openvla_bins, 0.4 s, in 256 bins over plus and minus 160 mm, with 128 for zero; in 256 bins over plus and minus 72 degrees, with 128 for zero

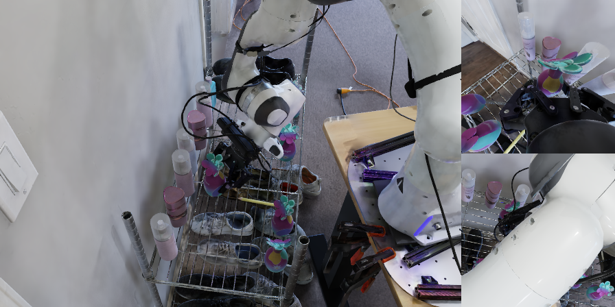R -41 82 1170, -61 74 30, -54 -66 53, 62. Camera 856, -1 -64 -77

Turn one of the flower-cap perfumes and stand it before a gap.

119 156 153 128 126 126 64
